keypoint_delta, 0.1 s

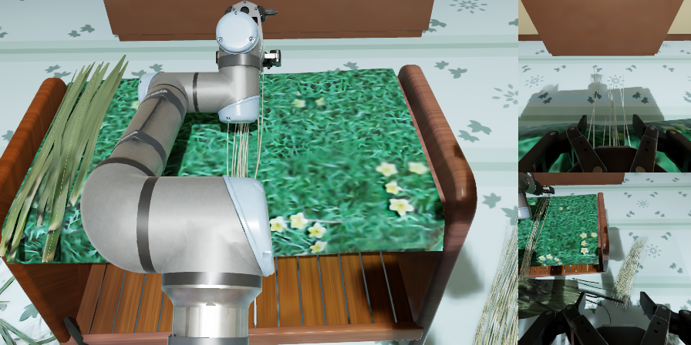R 323 418 375, 2 88 48, 100 1 -5, 87. L -48 653 1038, 4 68 73, 100 0 -5, 78. Camera 662, -3 70 72, 100 5 0

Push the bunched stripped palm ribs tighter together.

R500500500495500500504500500 L499504502505500501496500501
